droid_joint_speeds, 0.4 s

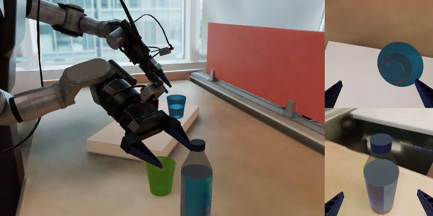R joints -9 -22 -6 -106 34 72 -26, 405 -544 164, 47 -80 -38, -86 -51 0, 103. L joints -71 42 -66 -77 51 43 53, 589 52 156, 61 -33 -72, -44 -90 3, 103. Camera 195 -1119 467, 29 91 -31, 95 -30 -1

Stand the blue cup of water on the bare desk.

[0.00, 0.00, 0.00, 0.00, 0.00, 0.00, 0.00, 0.00, -0.23, 0.05, -0.49, -0.25, -0.21, -0.12, -0.53, 0.00]
